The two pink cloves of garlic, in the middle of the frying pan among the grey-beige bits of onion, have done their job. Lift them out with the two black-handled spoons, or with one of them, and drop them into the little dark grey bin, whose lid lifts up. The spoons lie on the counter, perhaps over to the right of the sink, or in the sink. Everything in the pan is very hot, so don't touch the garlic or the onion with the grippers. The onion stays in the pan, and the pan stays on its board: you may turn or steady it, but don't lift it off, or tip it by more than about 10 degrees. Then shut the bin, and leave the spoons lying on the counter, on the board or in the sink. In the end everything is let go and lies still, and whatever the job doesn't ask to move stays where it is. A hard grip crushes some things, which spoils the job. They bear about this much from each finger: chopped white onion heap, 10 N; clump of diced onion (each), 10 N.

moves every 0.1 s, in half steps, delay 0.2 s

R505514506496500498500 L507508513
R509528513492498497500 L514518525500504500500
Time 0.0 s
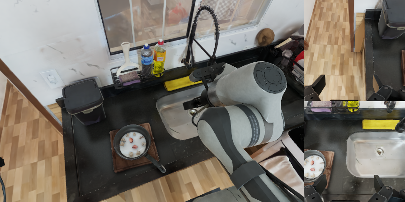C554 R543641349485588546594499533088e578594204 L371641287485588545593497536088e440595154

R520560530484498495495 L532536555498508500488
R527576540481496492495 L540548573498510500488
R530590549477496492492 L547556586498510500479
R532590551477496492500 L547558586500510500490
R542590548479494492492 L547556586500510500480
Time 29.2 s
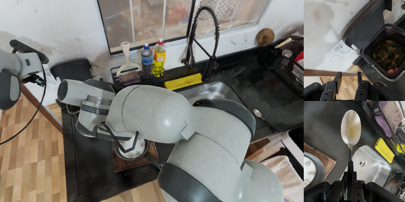C554 R471678374544580540545441567013e526577278 L377639380481582554585541467033e412571230

R570568474490524527490 L560498579498540544500
R566572475492522527490 L556498577497538542500
R564572473492522527490 L554498575497536542500
R562568477490522527490 L529510561498522528500
R562566477490522527490 L506522549501510514500
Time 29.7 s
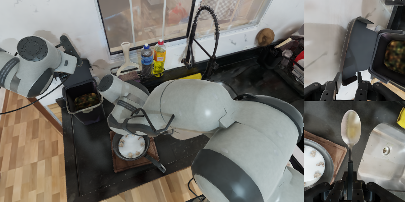C554 R491694366531593521572463558013e541572278 L394638401470574561544567440033e410576243

R558566481492522527490 L483528535500504506500
R558564481492522527490 L485526531
R551568484492518523490 L490524527
R541570489494516522490 L488524527
R520578496497510512490 L495520512
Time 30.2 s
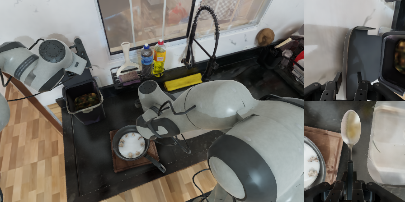C554 R508712360511599508590487542013e547571279 L396645411468571563532570437033e408582254

R508584499500504506490 L500512498
R496574504 L508502479
R496564506 L513502469
R497540508 L515504461
R496528506 L513506461
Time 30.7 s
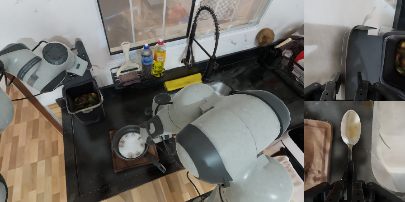C554 R513732358504600506593495537013e536576287 L395648412468571563532571437033e408583256

R496512504500500502530 L516518449500500500520
R498504504500500500530 L519528439500500500520
R500500504500500500530 L522546432500500500530
R500500504500500500528 L521550437500500500520
R500486502500500500518 L518556449500500500518
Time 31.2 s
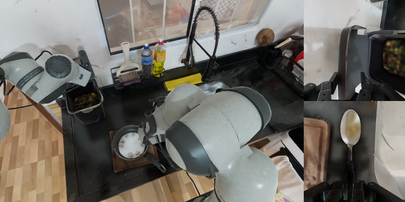C554 R513736359503600506593495537019e532579291 L401653400468571563532571437051e410578248

R502472500500500500509 L514562455500500500508
R502440494500500500507 L511564465502500500510
R503422490500500500507 L509564469
R505408486500500500518 L508556477
R507406487500500500512 L505554482
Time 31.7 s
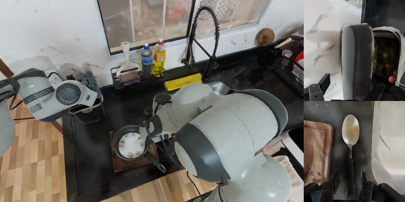C554 R513728359503600506593495537047e539575286 L405669388469571563532570436076e412576244

R509410485500500498528 L503544484
R507414483500500498518 L503536486
R507438489500500498526 L505526486
R505458492500500500517 L505522486
R502486496500502500508 L508514475
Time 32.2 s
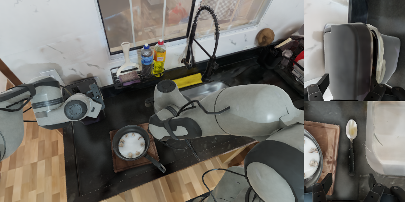C554 R514705355503600506593495537075e563569272 L407682383469571563532570436077e412577246

R500496500 L513508463
L521480443500498500505
L524458432500498502505
L524444428500498502508
L526448428500500502505
